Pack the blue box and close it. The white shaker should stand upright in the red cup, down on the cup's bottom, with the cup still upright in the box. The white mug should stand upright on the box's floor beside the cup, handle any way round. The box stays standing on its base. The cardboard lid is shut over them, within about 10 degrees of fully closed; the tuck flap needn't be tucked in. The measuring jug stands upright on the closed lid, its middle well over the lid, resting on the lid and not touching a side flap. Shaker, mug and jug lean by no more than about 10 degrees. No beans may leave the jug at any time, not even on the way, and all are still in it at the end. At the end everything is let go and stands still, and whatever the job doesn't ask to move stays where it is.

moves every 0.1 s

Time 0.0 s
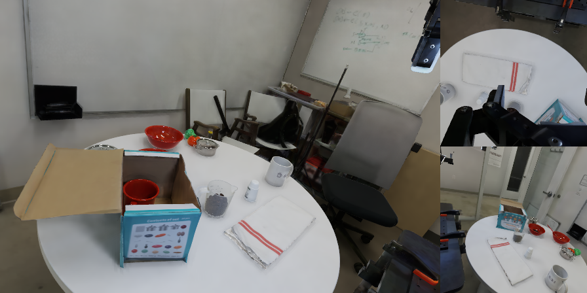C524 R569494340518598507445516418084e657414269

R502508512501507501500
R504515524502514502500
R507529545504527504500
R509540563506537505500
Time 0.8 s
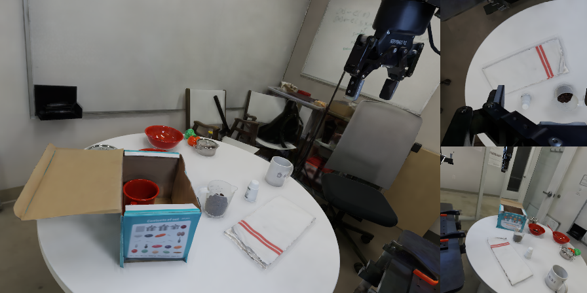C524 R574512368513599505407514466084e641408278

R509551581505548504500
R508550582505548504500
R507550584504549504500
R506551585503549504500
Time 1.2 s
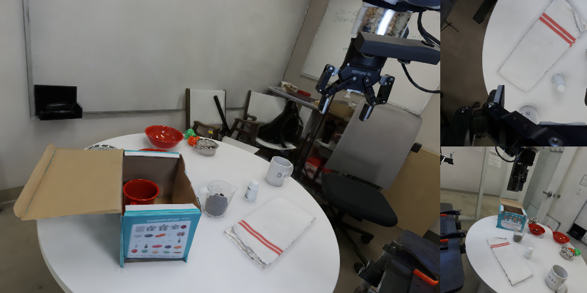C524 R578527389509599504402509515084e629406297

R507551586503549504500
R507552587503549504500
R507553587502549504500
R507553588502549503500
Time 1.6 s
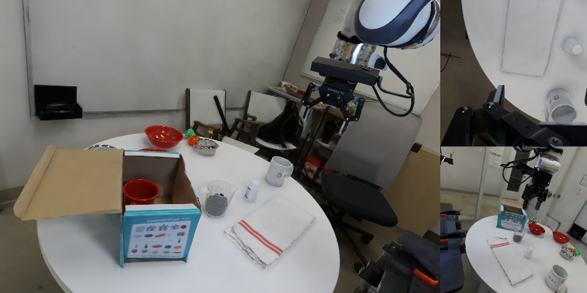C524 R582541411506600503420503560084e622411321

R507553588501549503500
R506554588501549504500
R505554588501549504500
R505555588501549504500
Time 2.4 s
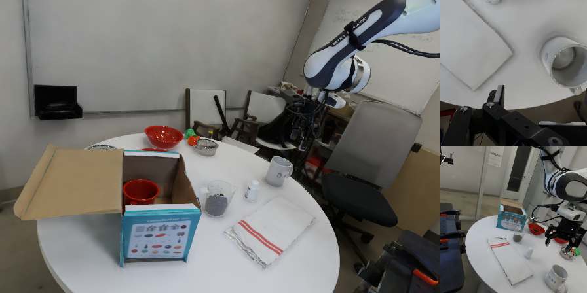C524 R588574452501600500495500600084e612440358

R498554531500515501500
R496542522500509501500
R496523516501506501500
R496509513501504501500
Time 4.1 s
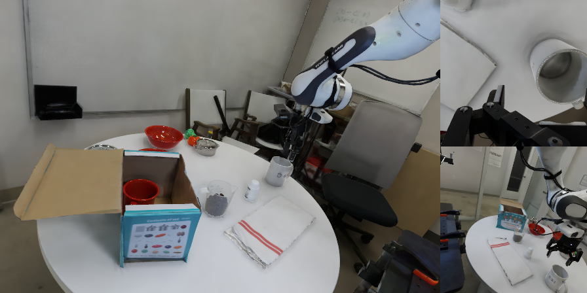C524 R587587459500600500506500600084e610454365

R500509500500499499471
R501519501500499499471
R501527502500500500461
R501532503500500500470
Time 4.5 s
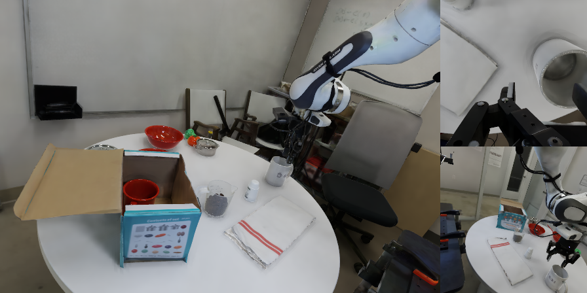C524 R588590459500600499506501600063e610456366

R500530503501500500479
R500527504502499500488
R500517504
R499509505
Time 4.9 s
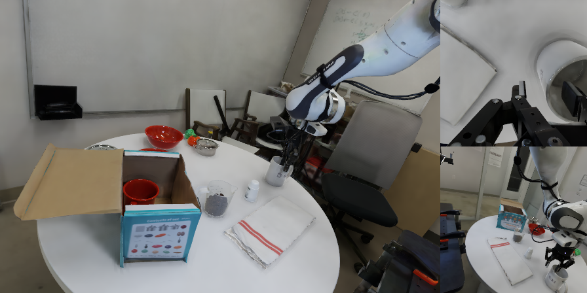C524 R588599458501600498506502600042e609461368

R499502505
R499499505
R499499504502499501460
R500500503501499501460
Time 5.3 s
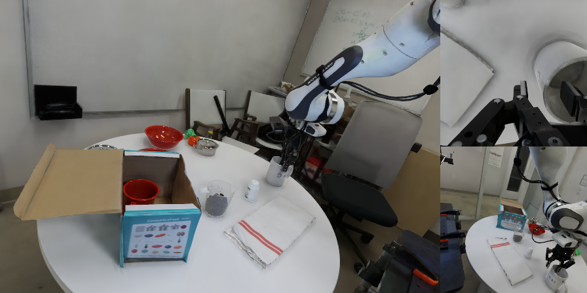C524 R588599459501600499506501600034e609462368

R500501502501499500461
R500501501501499500471
R500501501501499500480
R500501500500499500489
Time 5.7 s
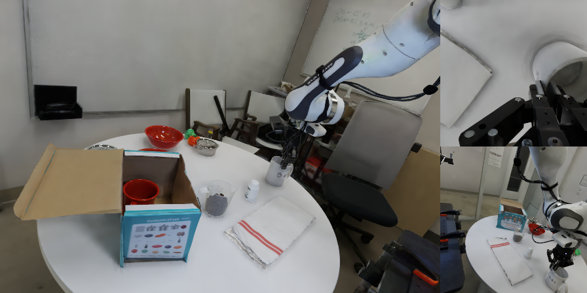C524 R588599459501600500506500600006e609462368

R500501499500499500494
R501501499500499500494
R500501499500499500494
hold
hold
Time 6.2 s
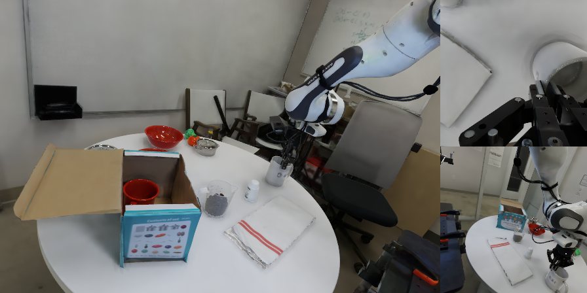C524 R588599460501600500505500600006e609461368

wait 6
R500487499
R500473498
R496448495500496500494
R491422490499492500494
R478408476499479500494
R468402462498468499494
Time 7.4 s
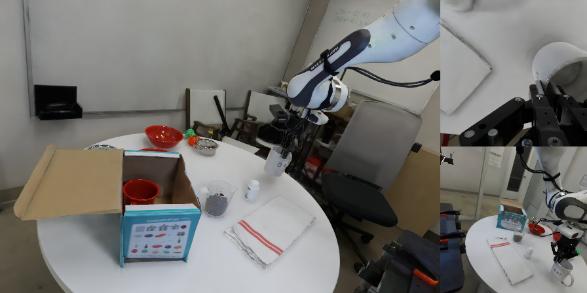C524 R584588461500600502497498600006e609455365

R456417445498455499494
R448434433498446498494
R444449427498439497494
R444458426499436497494
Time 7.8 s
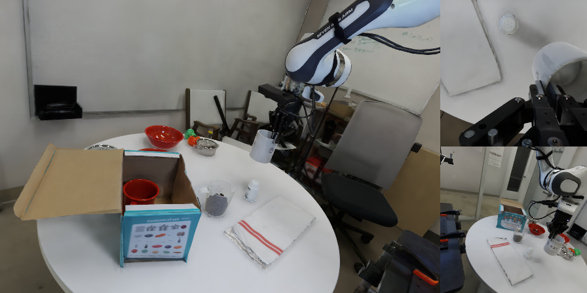C524 R564569444498600500442499582006e607439354

R445461429500435497494
R447461434501435498494
R447459438501435498494
R447459440502434498494
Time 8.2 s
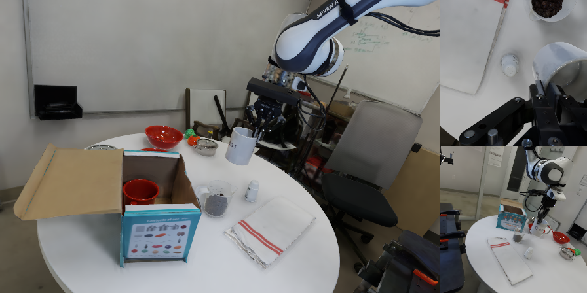C524 R546564426498600499407499536006e605433348

R447459441502434498494
R448459441502434497494
R449459442503435497494
R449459445503435497494
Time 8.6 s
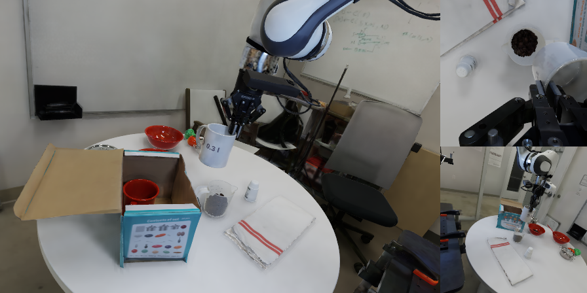C524 R522556405497600498408496461006e602429342

R448460446503435497494
R448460448504434497494
R445460451504435498494
R444460454504435498494
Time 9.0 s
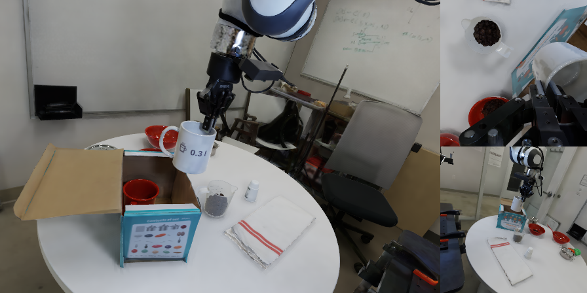C524 R504549385497600497453496412006e598428338

R450475463504444498494
R456492472504452498494
R472508488503468498494
R484517500502481498494
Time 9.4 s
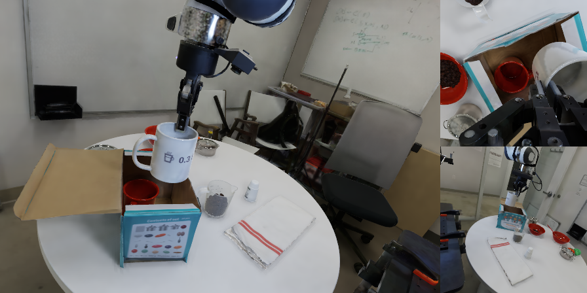C524 R492549372499600498497498400006e594430337

R493510510502491498494
R496500515503496499494
R495490516504498500494
R496485515504499500494
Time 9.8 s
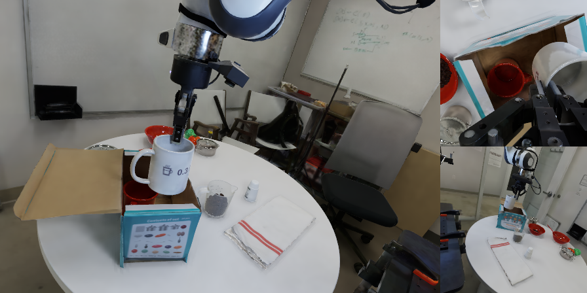C524 R491554372500600496502496400006e591434340

R497484514504500500494
R498484513504500500494
R500486511503500499494
R502490507
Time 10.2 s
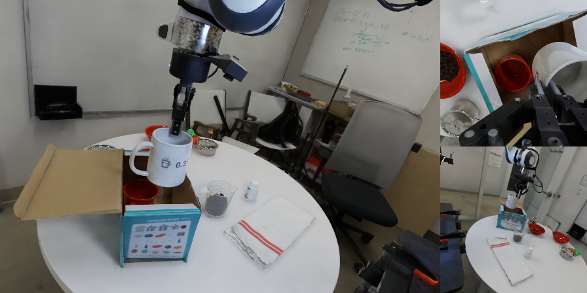C524 R490552375499600499503499400006e591434340

R504493502
R504496499
R503498497
R503499497
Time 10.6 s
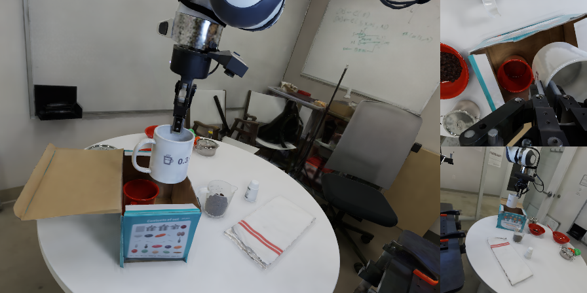C524 R490550376500600499504499400006e592434340

R502500498
R502500499
R502500499
R503512501
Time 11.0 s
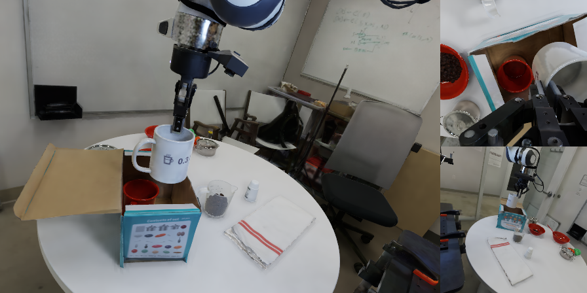C524 R490550376500600499503499400006e592434340

R503523502
R501538503
R496551504
R492562505
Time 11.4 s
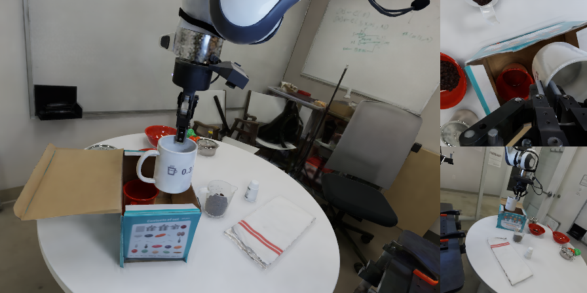C524 R493558376502600499503499400006e591436341

R489567504
R488568503
R487566503
R485565504
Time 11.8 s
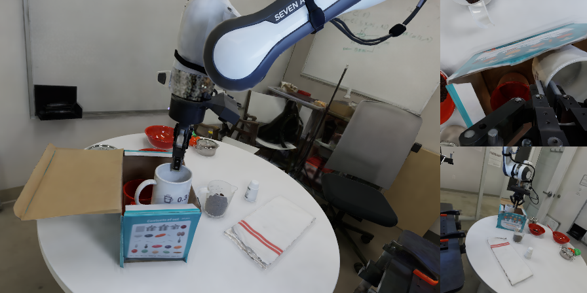C524 R494575376502600498503498400006e586444345

R485564505502500503494
R485558506502500503494
R486553505
R487543505
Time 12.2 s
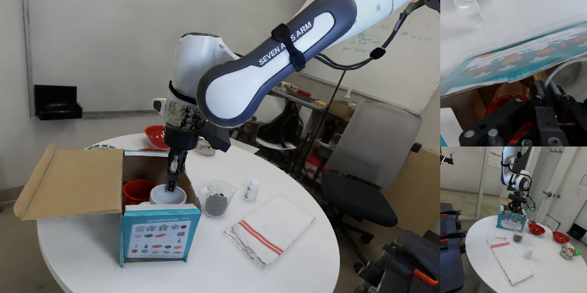C524 R493590375502600498503498400006e582453348

R488535505
R490525505
R492517504
R492513504502500501520
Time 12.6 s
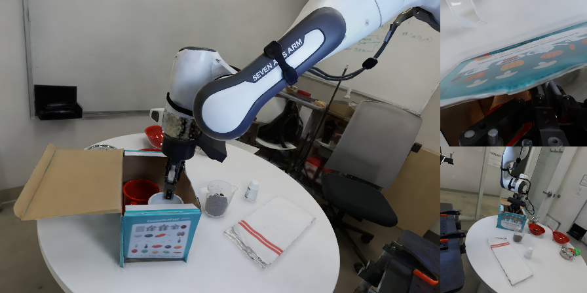C524 R493594376501600498502498400006e580457349

R492511504502500501520
R492511503502499501518
R494512502501499501509
R496513501
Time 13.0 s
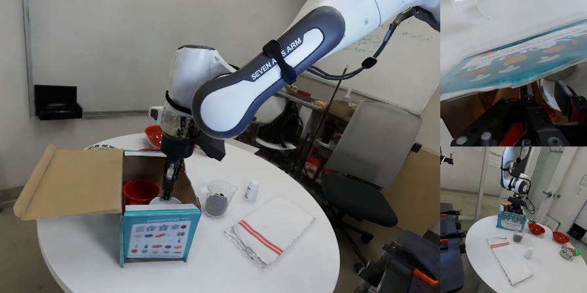C524 R492594376501600499502499400026e580457348

R496513501
R496512501
R497508501
R498504501
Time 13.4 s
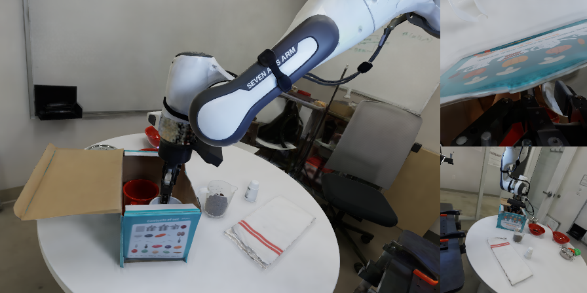C524 R491597376500600500503500400026e579459348

hold
R500498501
R501497500
R501498499
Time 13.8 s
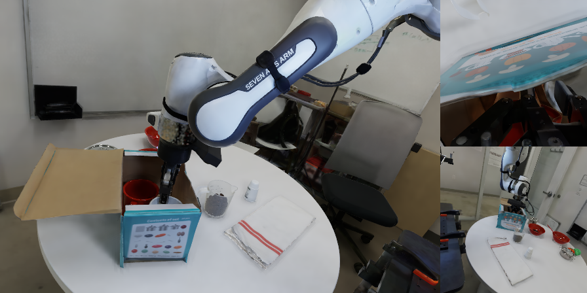C524 R491598377500600500503500400026e578460348

R502498499
R502498499
R502498499
R502498499
R502498499
R502498499
R502498499
R502498499
R502498499
R502498499
R502498499
R502499499
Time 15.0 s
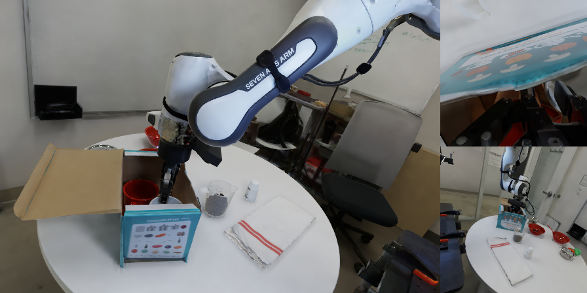C524 R491597377500600500503500400026e578459348

R502499498
R501500498
hold
hold
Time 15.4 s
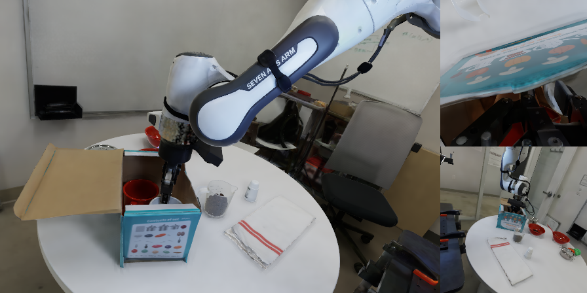C524 R491597377500600500503500400026e579459348

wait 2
R501488499
R502475498
R503454498
R505436498
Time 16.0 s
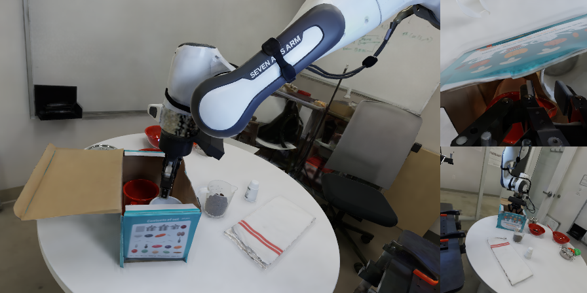C524 R490591376498600499503499400026e581454347

R515425503501501499500
R524420509501502500500
R546444523502504503507
R564470535502506505507
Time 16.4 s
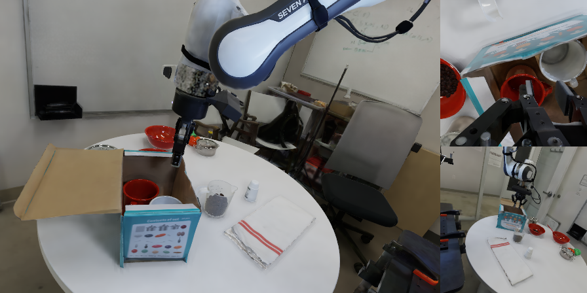C524 R495570381496600500500500400030e590441345

R577496543502508508510
R579511545502508510505
R577516546502509511508
R573515546503509511505
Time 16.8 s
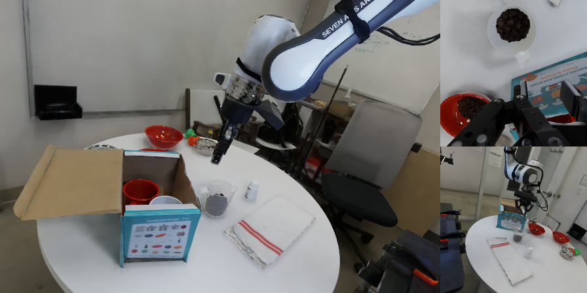C524 R516571394489599502492501400039e602434348

R570513546503508511508
R568511546503508511505
R567510547502508512508
R565510548502508512505
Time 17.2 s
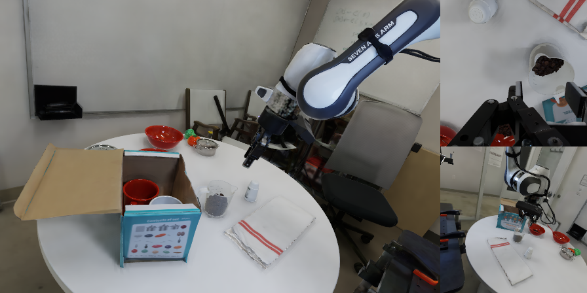C524 R540576409479598506483502401048e615434353

R561513548502508513508
R557516549501508514505
R540528542501506512506
R525538536500505511500
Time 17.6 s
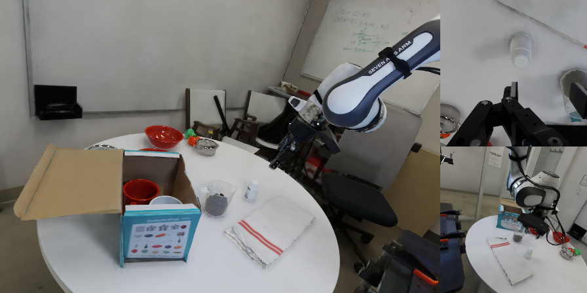C524 R565580423470595509474501403058e633438359

R503539526501503509500
R487537519501501507500
R482526515501500505500
R485516514501500503500
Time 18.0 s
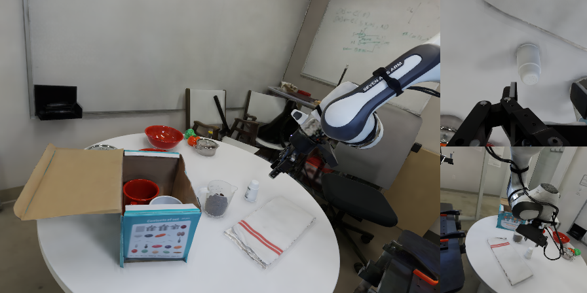C524 R566589425465593509472498404059e638446364

R488509514
R490505513
R491505512
R491505511
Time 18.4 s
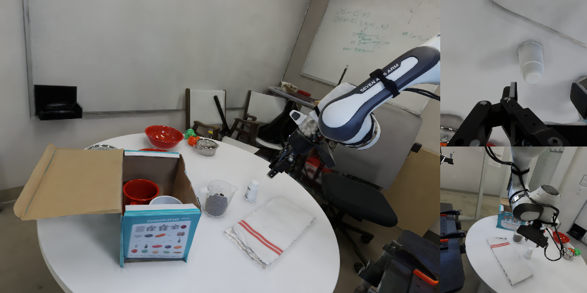C524 R565589427464593509472499404059e638448365

R493506509
R495506506
R499505504
R501503502
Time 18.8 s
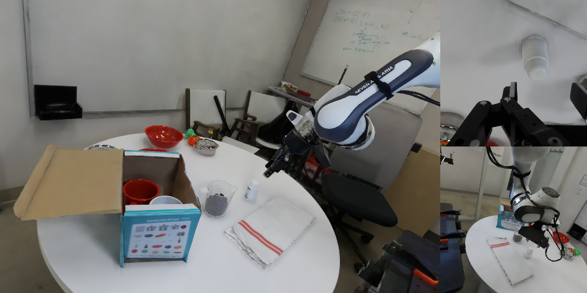C524 R563591428464593510472499404059e637450367

R502500501
R502498500
R501498499
R501498499
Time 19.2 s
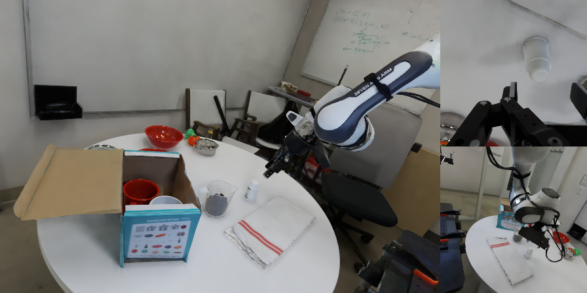C524 R563591429464593510472499404059e637451367

R501498499
R501498499
R501498499
R501498499
R501498499
R501498499
R501498499
R501498499
R501498498
R501499498
R501499498
R501500497
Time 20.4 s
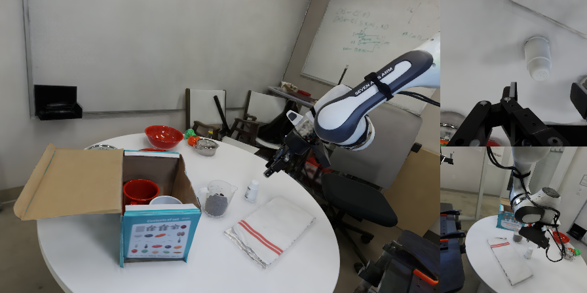C524 R563591429464593510472500404059e637450367

R501500498
hold
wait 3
R495511501
R490521502
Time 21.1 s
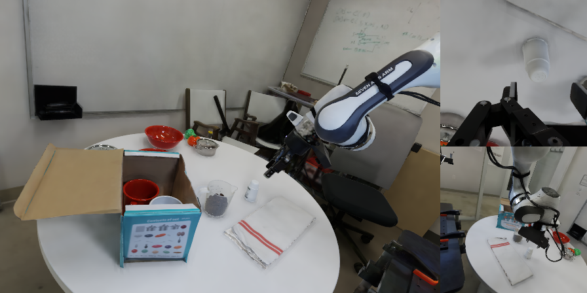C524 R563591428464593510472499404059e636450367

R486531503
R481538506
R481538508
R482537509
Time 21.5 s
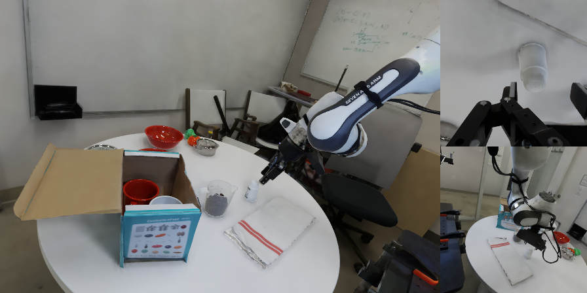C524 R561598427466594509473499404059e632454369

R487528509501501503500
R490519509
R493513509
R494509508
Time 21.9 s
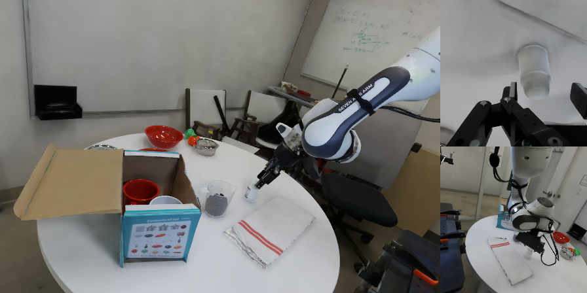C524 R559602427465593509472499404059e631458370

R495508508501500502460
R494509506501500502460
R495509505501500502460
R495507503500500501460
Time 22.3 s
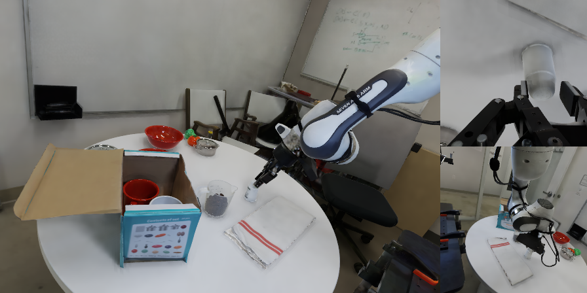C524 R558604429464593510472500404035e631460371

R497505502500500501463
R498502500500499500469
R499502499500499500469
R500502499500499500469
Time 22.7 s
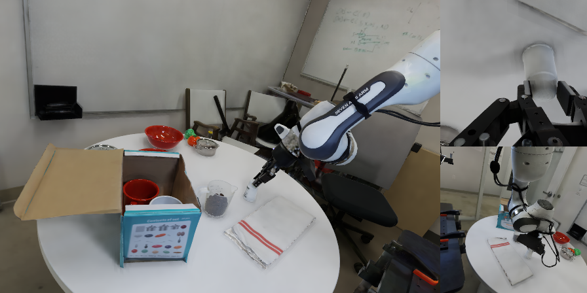C524 R558604430464593511472500404031e630461371

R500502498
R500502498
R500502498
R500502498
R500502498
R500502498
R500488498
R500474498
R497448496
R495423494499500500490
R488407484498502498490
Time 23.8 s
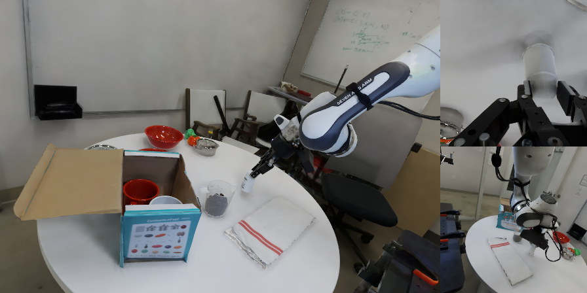C524 R553594432461591513472501404031e631456369

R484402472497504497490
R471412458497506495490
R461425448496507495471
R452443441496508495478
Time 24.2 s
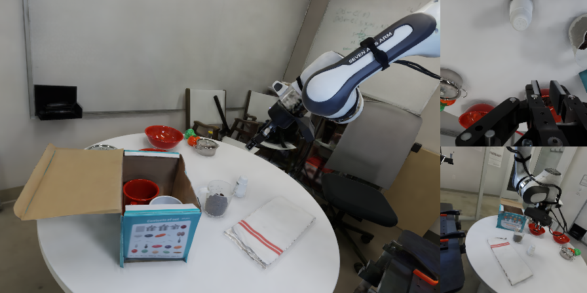C524 R542572428460591514469501405014e628441361

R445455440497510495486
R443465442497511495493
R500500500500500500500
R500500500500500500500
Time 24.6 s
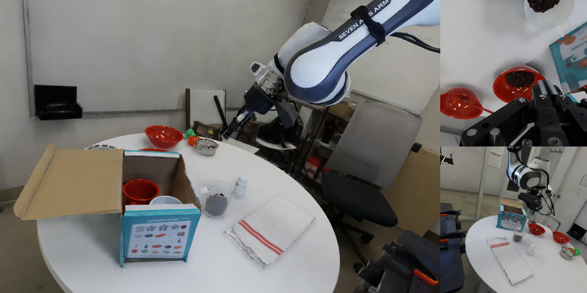C524 R521562413462591514464499407000e613433351

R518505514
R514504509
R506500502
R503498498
